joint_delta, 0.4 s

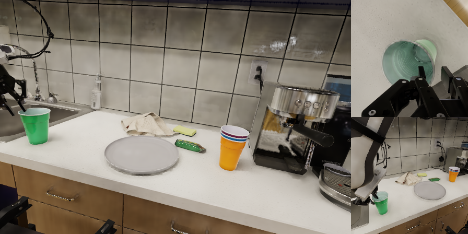R joints 41 23 4 -117 -33 134 24, 457 366 125, 24 -28 -93, -64 67 -37, 29. Camera -22 -263 336, 94 16 -29, 20 -97 10

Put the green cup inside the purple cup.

R498519493493489533510499
